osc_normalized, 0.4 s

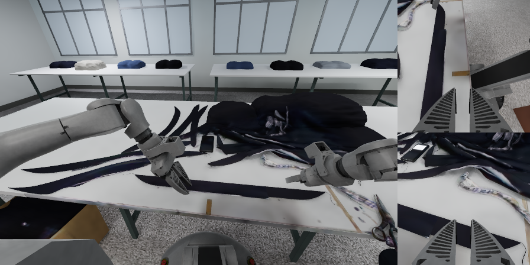R 227 -349 75, 57 9 -82, 16 -99 0, 31. L 169 83 108, -10 -49 -87, -98 19 0, 30. Base. Camera -235 27 593, 85 1 -52, 0 -100 -2

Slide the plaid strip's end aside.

[0.000, 0.000, 0.000, 0.000, 0.000, 0.000, 0.48, 0.000, 0.000, 0.000, 0.000, 0.000, 0.000, 0.51, 0.120, 0.042, 0.010]
